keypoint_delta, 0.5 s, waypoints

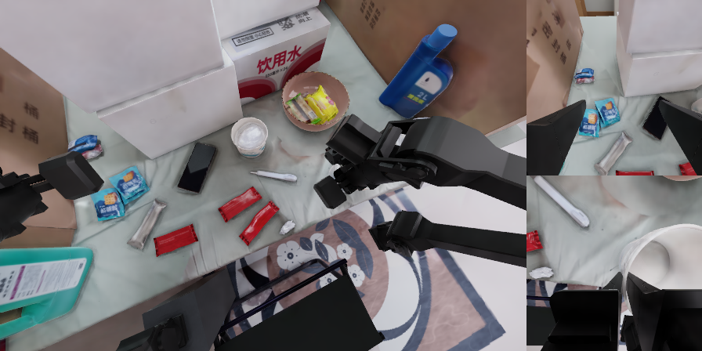R 199 460 150, -2 98 20, 84 -9 54, 2. L -354 306 113, -27 64 72, 94 0 35, 86. Camera 594, 0 95 32, 100 0 0

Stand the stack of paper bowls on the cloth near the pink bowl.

R497506490502500502494500498 L500500500500499500500499500
